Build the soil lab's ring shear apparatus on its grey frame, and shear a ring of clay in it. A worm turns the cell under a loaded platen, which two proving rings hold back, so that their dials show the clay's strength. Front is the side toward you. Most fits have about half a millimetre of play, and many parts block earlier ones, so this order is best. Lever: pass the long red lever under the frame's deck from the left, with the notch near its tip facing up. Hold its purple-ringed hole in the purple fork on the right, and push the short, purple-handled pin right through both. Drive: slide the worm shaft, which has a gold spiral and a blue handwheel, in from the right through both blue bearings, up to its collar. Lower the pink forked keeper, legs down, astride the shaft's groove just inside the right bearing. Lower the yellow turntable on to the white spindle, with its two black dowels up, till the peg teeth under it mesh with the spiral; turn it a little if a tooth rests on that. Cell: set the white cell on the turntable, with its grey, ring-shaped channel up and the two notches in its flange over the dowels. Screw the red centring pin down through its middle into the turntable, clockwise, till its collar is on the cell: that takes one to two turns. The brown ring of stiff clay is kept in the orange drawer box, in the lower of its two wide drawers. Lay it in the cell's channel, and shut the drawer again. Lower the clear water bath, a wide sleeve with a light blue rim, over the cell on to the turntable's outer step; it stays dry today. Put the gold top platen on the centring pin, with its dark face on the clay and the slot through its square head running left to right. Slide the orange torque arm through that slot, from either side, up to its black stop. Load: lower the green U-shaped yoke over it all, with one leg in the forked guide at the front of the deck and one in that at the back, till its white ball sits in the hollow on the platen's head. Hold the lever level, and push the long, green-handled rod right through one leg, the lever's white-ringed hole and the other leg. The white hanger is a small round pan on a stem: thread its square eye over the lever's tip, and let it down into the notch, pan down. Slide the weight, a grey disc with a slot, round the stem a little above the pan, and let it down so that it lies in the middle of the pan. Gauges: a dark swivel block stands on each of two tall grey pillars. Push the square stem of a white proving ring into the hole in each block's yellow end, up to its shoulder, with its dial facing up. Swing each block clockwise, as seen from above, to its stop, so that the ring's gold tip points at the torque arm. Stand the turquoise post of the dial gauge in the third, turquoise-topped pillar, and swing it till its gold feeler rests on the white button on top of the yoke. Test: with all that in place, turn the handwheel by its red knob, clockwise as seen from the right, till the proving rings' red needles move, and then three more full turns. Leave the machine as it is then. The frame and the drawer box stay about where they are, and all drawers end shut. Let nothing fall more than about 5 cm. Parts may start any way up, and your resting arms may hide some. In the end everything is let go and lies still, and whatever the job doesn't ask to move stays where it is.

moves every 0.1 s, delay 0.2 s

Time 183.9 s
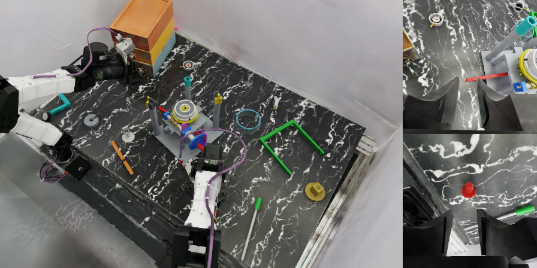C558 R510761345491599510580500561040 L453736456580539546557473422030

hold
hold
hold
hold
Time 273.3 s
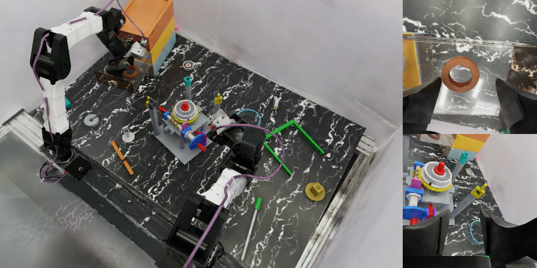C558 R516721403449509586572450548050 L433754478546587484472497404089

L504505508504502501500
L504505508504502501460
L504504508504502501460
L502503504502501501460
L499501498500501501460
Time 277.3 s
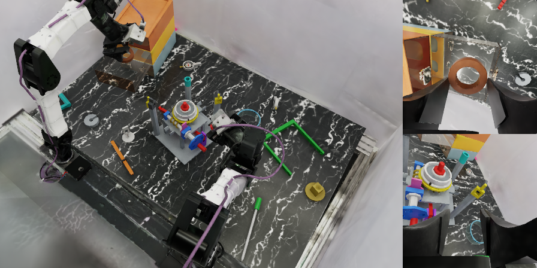C558 R517721403449509586572449548050 L436722471543590506481515403061

L536499463499492506490
L544498457500494505490
L551495456501496501490
L554492458502497498490
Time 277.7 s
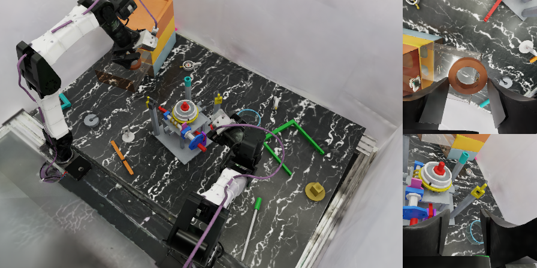C558 R517721403449509586572449548050 L446720459539592505485512402061

L558495462500498495490
L563500466499499494490
L567511469496500494490
L571519470493501494490
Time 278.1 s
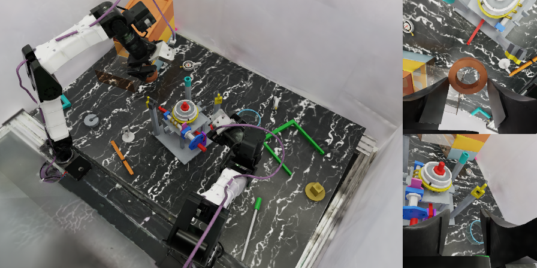C558 R517721403449509586572449548050 L461715441543590502482511402061

L565523473492501494490
L560522475492501494490
L548521482494500495490
L541520487496500495490
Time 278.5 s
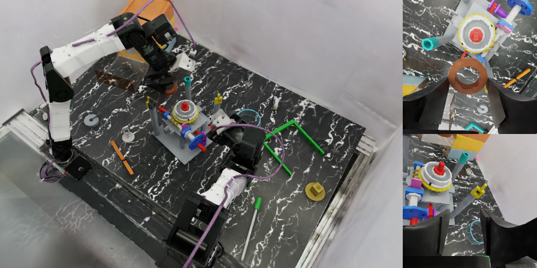C558 R517721403449509586572449548050 L478718429546588494479505402061

L531526494498500496490
L524531500499499497490
L519536503
L515533504
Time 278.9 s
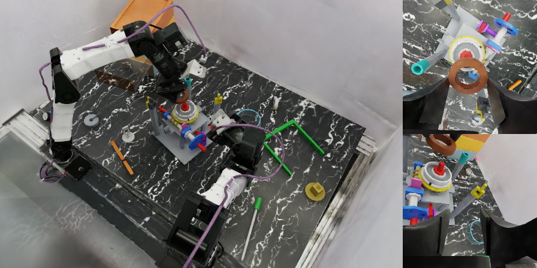C558 R517721403449509586572449548050 L486721424549586488478499403061

L516522505503500496490
L515515505503500495490
L512509504503500495490
L511507503503500496490
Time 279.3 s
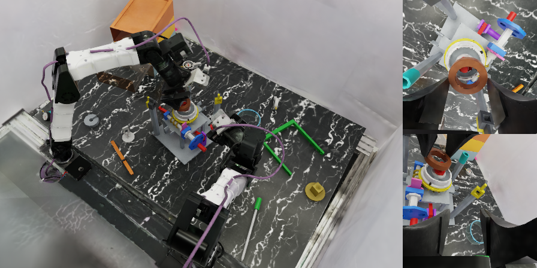C558 R517721403449509586572449548050 L487730424547587487479497402061

L510504503503500496490
L509502503503500496490
L509502503503500496490
L508502503503500497490
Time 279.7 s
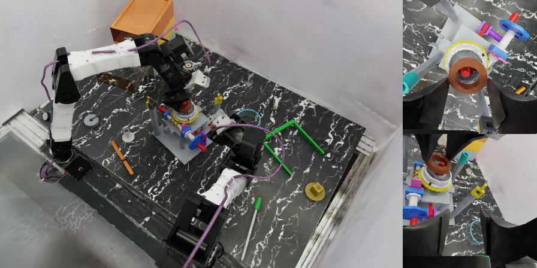C558 R517721403449509586572449548050 L488732424548587487479497402061

L507502503503500497490
L507501502503500497490
L506502502503500497490
L505500502503500498490
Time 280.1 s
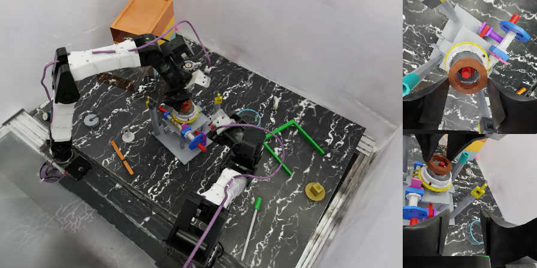C558 R517721403449509586572449548050 L489732424548587487479497402061

L503499503
L502499503
L500499503
L499499502
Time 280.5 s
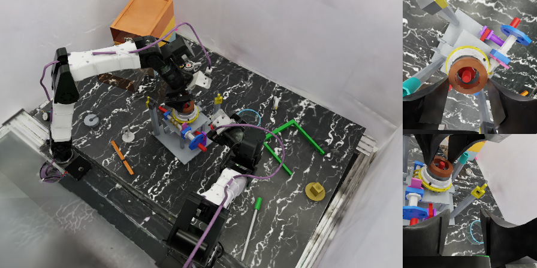C558 R517721403449509586572449548050 L490733424550586488478499402061

hold
hold
hold
hold
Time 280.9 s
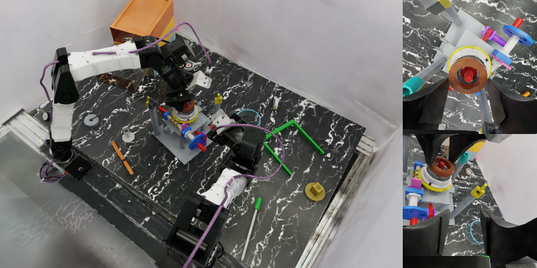C558 R517721403449509586572449548050 L490733425550586490479501402061

L499500499499501501490
L499502498499501502490
L499503498
L499503499
L499504499
L499504499
L499504498
L499504499
L499504499
L499504499
L500504499
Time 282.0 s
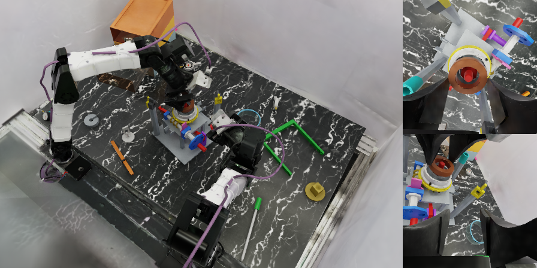C558 R517721403449509586572449548050 L490733425550586490479501402061

L501504499
L501503499
L501504499
L501504499
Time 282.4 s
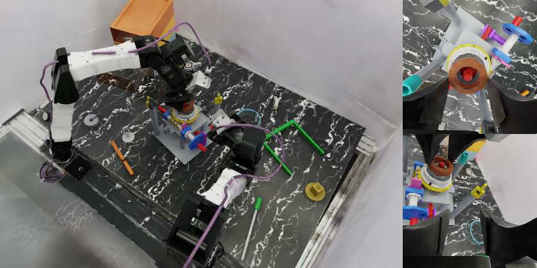C558 R517721403449509586572449548050 L489733425550586489479500402061

L501505499
L501504499
L501504499
L501503499
hold
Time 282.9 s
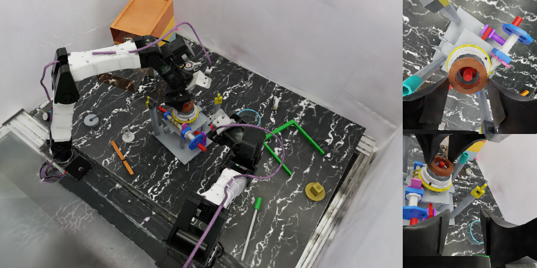C558 R517721403449509586572449548050 L490733425549586489479500402061

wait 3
L500501501
L500502501
L501502501
L501503501
L501504501
L501505501
L501506501
L501507501
L501508501
L501508501
L501507501
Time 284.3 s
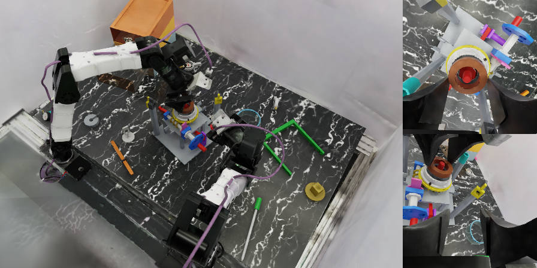C558 R517721403449509586572449548050 L490734424549587489478499402061

L501506501
L501506501
L501506501
L501507501
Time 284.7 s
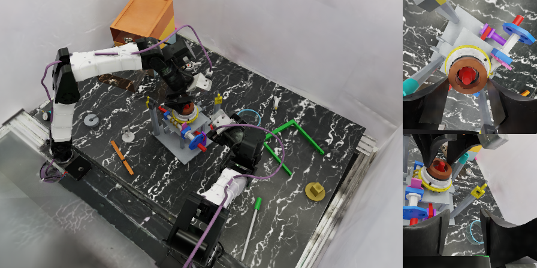C558 R517721403449509586572449548050 L490735424548587488478499402061

L501508501
L501507501
L500505501
L500502500
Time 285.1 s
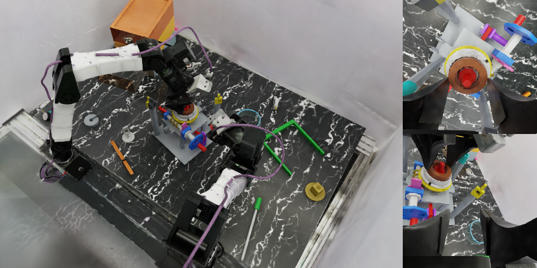C558 R517721403449509586572449548050 L490737424548587488478499402061

hold
hold
L500501500500500499514
L500501500500500500514
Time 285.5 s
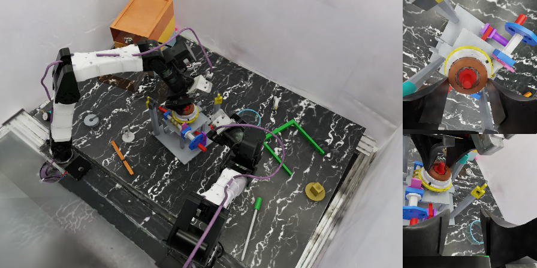C558 R517721403449509586572449548050 L490737424548587488478499403061

L500500500500500500513
hold
hold
hold
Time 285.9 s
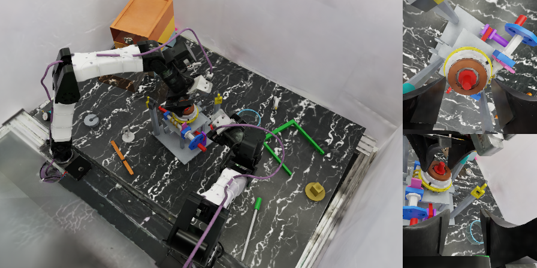C558 R517721403449509586572449548050 L490738424549587488478499403074

hold
L497489501
L496479502
L495472502
L495468503
L493481502
L492493501499500503500
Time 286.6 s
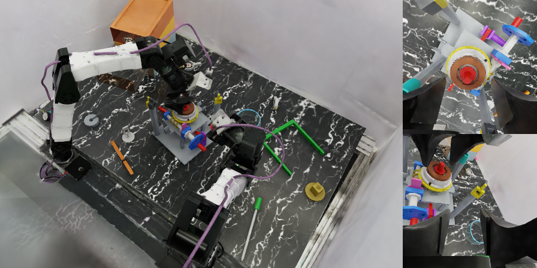C558 R517721403449509586572449548050 L490732424550586489477500403074

L493501500499500504500
L495502501499500503500
L497501502
L498500503
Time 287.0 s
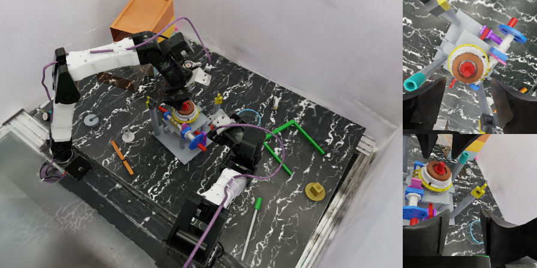C558 R517721403449509586572449548050 L489729424550586489477500403074

L499500502
hold
hold
L500502501
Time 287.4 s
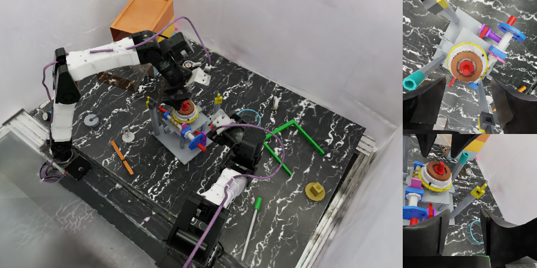C558 R517721403449509586572449548050 L489728424549586488477500403074

hold
hold
hold
hold
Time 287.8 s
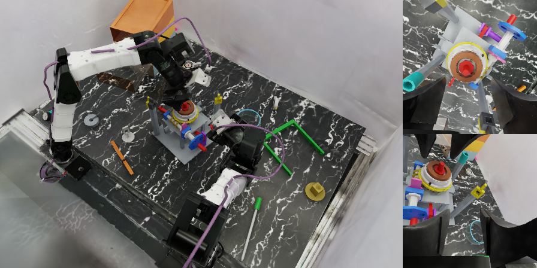C558 R517721403450509586572449548050 L489729424548587488477499403074

R507509503498505500500 L493489505501495498500
R514519507496509499500 L487480508502491496500
R522529512491514500494 L474466514505482492500
R527539516486517502494 L461452519507475488500
R527541520479518507490 L453448525510470484500
R525535522474519512494 L455449530512467482500
R527528527469521516490 L458467533513467484500
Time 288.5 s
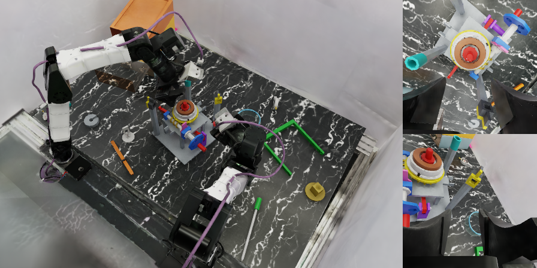C558 R522727406460515590578454542045 L481724427551586496489502401074

R526530529464523520494 L461484535512467487500
R528543531458528521491 L461501537511467489500
R528556528454531520495 L459508539511467490500
R522563524455531517500 L454516539512466490500
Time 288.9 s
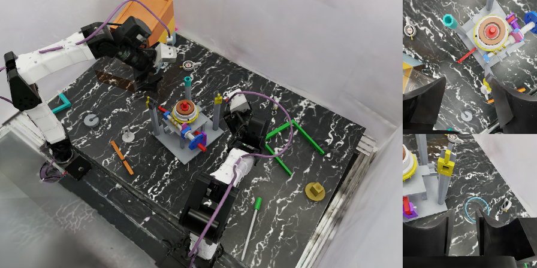C558 R533731417476533591590472534035 L466714434560578519516511402074

R516563520458530513500 L450522538514466489500
R505556516464527509500 L447530532513467489500
R497547516469525506500 L446534529512468489500
R489535512476521504500 L448535524510468486500
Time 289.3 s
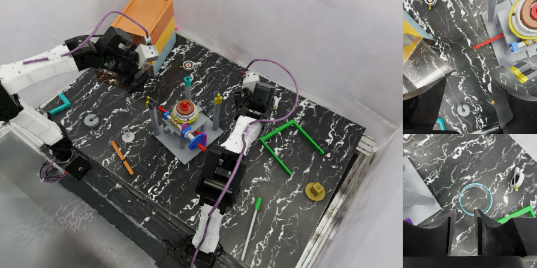C558 R541744430493562578599495514031 L450724442553575540543518411074

R486527510481517503500 L450537521510467484500
R489519502487512502500 L455534519509467481500
R494513498491508502500 L461530520510467478500
R497510495494505501500 L471520524511468476500
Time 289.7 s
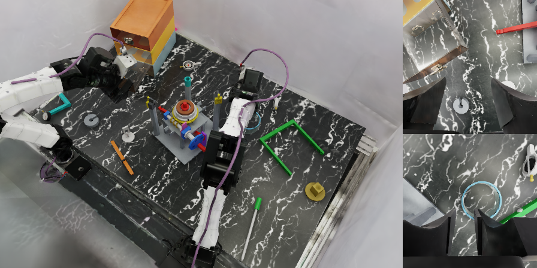C558 R539753436503577564600499497031 L431740445543570557566519427074

R497507497496503501500 L478513527512470475500
R497507499497501501500 L488503529512474478500
R497506500 L493497531513478480500
R498506501 L500492531511483484500
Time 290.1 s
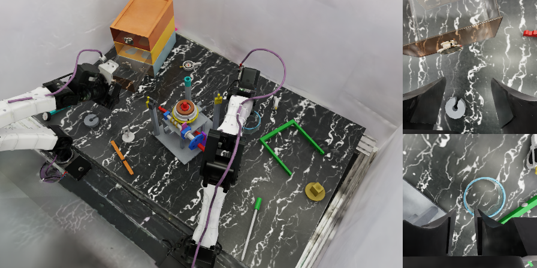C558 R538754435505580560600500492031 L420751449535561571585510449074

R498505500 L503492530509488488500
R497503500 L505492528507491492500
R498500500 L506492526506493494500
R498499501 L509490528506495494500
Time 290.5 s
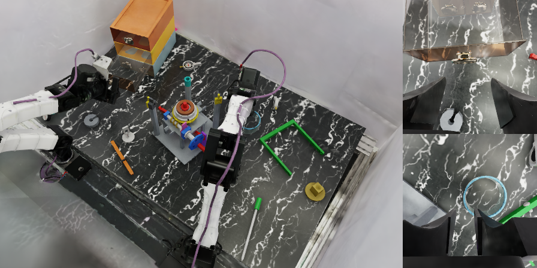C558 R538756435505581558600500491031 L419751456532553579592503460074

R498499501 L512484532508496493500
L516481541509497492500
L519481546508498493500
L520482549508498494500
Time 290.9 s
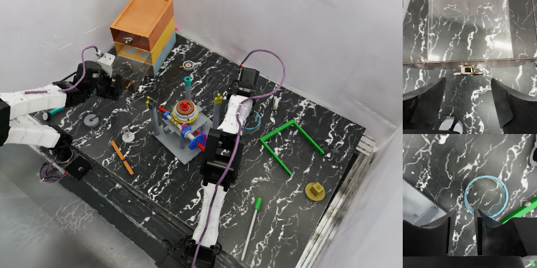C558 R538756435505581558600500491031 L420754462529555578593503463074

L521480551509499495500
L522479551510500495500
L521479551510500495500
L521479551510500495500
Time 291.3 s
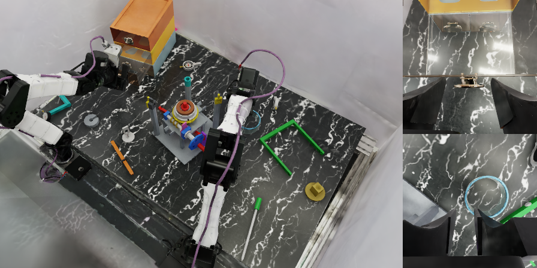C558 R538756435505581558600500491031 L424755473528556578594502465074

L521479551510500495500
L519480545509500495500
L516480539509500496500
L512481529509499496500
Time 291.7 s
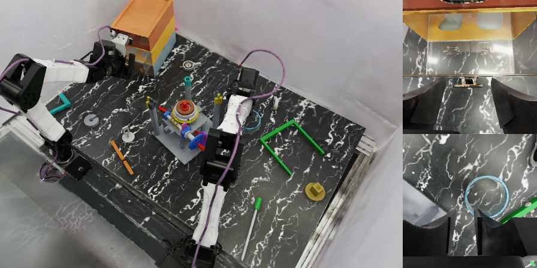C558 R538756435505581558600500491031 L429755486528555579594502465074

L509482522508499496500
L507484518508499497500
L505485517507499497500
L505485516507499497500
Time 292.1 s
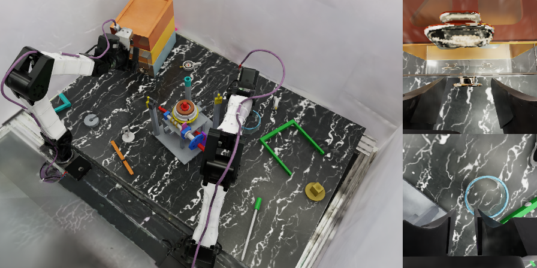C558 R538756435505581558600500491031 L432754493529553579594501465074

L505485516507499497500
L505485516507498497500
L505486516507498497500
L505486516507498498500
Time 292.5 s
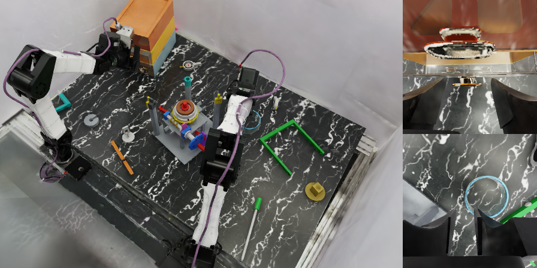C558 R538756435505581558600500491031 L433754495530553579593501464074

L505486516507498498500
L505486516507498498500
L504486516507499497500
L503486514507499497500
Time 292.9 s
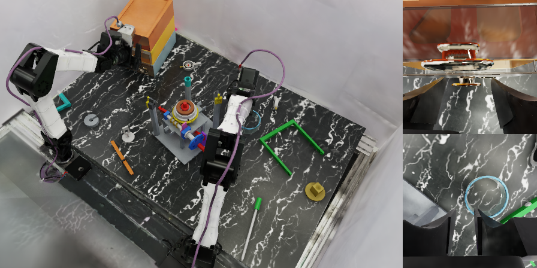C558 R538756435505581558600500491031 L434754497530553579593501464074

L502486512507499497500
L502486510507498498500
L502486510507498498500
L502486510506498498500
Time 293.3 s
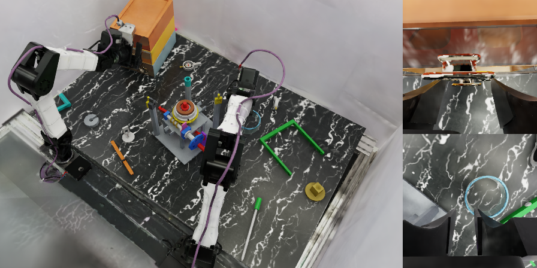C558 R538756435505581558600500491031 L435754498531553579593500464074

L503486510506498498500
L502487509506498498500
L501490507505498498500
L500494504503499499500
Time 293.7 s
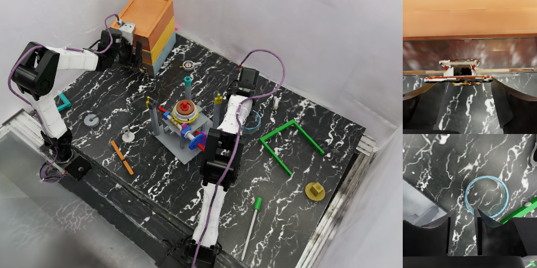C558 R538756435505581558600500491031 L435752499531551580593500464074

L500497502
L500497502
L500497502
L500497502
L500497502
L500498501
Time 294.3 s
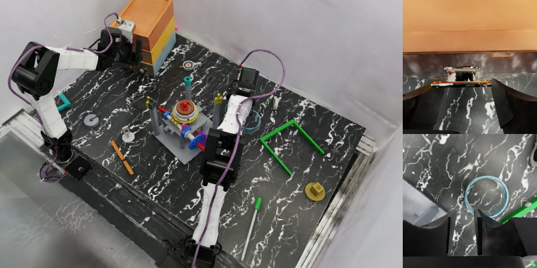C558 R538756435505581558600500491031 L435751500531549582594500465074

L500498501
L501498501
hold
hold
hold
